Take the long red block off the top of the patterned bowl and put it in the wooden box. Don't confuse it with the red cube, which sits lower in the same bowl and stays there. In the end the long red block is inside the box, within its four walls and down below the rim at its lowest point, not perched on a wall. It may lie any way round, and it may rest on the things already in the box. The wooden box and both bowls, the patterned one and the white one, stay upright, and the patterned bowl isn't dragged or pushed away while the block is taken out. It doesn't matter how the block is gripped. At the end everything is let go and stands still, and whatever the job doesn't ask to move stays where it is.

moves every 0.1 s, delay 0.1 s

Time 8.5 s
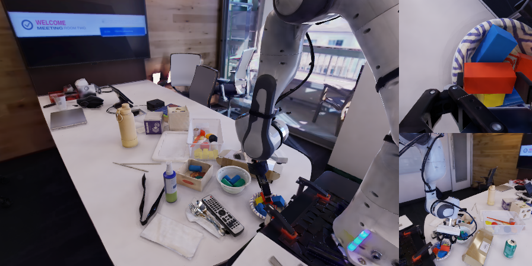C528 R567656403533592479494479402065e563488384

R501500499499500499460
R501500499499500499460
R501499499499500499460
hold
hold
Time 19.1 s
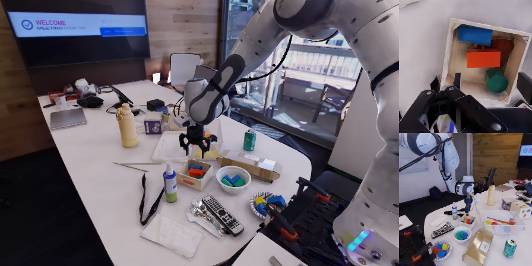C528 R495637445501600501597500474071e566496392

R501496499
hold
R499502501
R499503501
R499503501
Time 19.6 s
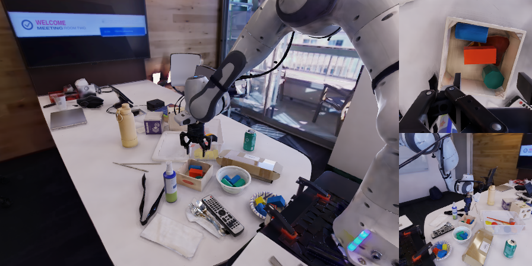C528 R495635445501600500597499474071e566494391

R499503502
R499503502
R499502502
R499502501
R498502501
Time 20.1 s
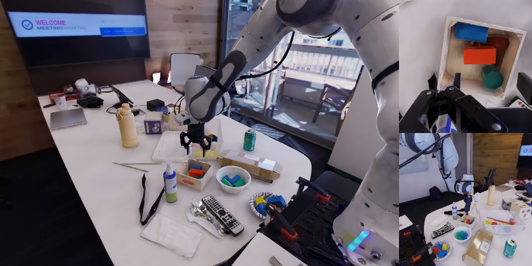C528 R496635445501600500597499475071e566494391

R498502501
R498502501
R498502502
R498501502
R498501502
R498500502
R498500502
R498500502
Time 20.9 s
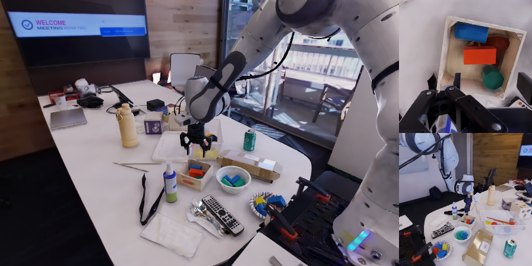C528 R495635445501600500597499475071e566495391

hold
hold
hold
hold
hold
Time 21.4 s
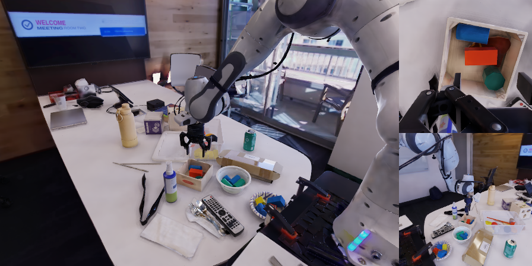C528 R495636445501600500597499474071e566495391

hold
hold
hold
hold
hold
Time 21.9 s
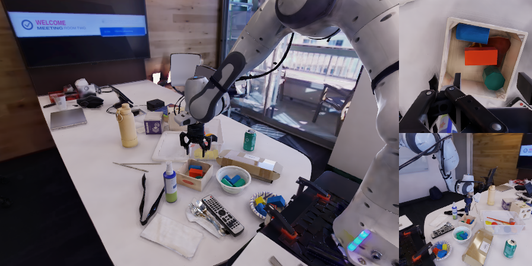C528 R495636445501600500597499474071e566495391

hold
hold
hold
hold
hold
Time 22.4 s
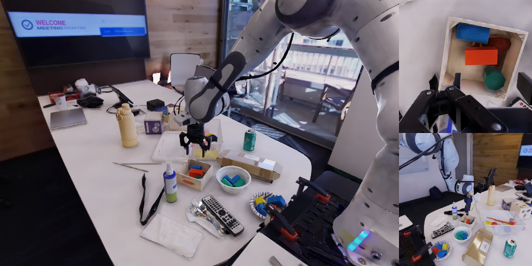C528 R495636445501600500597499475071e566495391

done
